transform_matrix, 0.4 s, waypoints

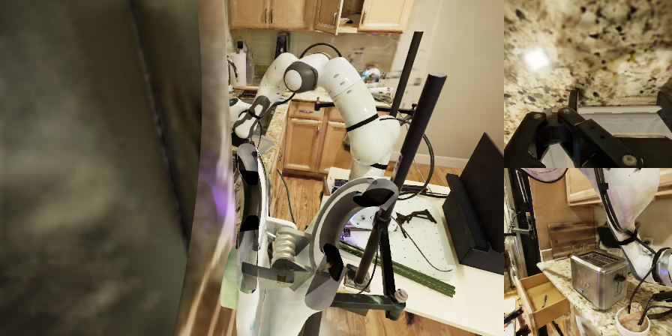R 599 -295 6, -9 -29 -95, 96 -28 0, 77. Camera 118 853 759, 30 -77 -57, -93 -36 0
matrix: 0.269 0.959 -0.085 0.599 0.913 -0.282 -0.294 -0.295 -0.307 0.001 -0.952 0.006; gripper: 0.077

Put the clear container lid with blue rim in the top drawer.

matrix: 0.274 0.958 -0.086 0.583 0.911 -0.287 -0.295 -0.281 -0.308 0.002 -0.951 0.074; gripper: 0.037
